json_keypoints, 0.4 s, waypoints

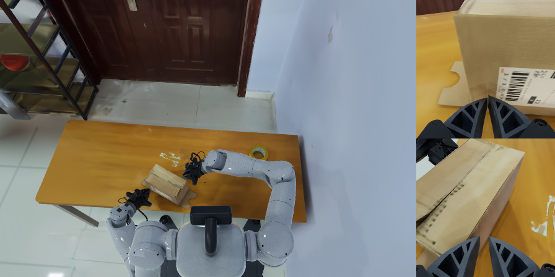R 398 141 138, -1 71 -71, 100 2 0, 11. L 343 349 60, 75 -33 -57, -41 -91 0, 11. Camera -130 -1 1424, 51 1 -86, 1 -100 -1
{"right": {"points": [399.5, 56.0, 222.5, 382.7, 140.6, 137.7, 413.4, 141.2, 137.8]}, "left": {"points": [252.8, 389.1, 129.1, 336.2, 334.7, 60.4, 348.8, 363.2, 60.2]}}

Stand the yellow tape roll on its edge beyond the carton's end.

{"right": {"points": [422.5, -11.2, 250.9, 399.0, 52.3, 149.5, 441.7, 55.5, 150.7]}, "left": {"points": [218.6, 445.7, 175.7, 294.4, 373.2, 107.0, 323.2, 439.6, 106.8]}}
